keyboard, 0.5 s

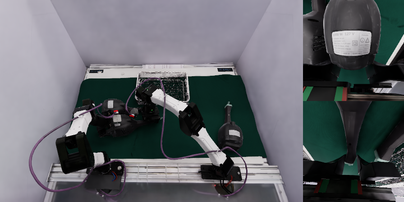R -13 931 462, -10 97 -20, -28 17 95, 40. L -282 905 398, 48 86 16, 22 6 -97, 73. Camera 964, -3 84 54, 100 4 0

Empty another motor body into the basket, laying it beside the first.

R> a1 f1 z23 L> w1 x41
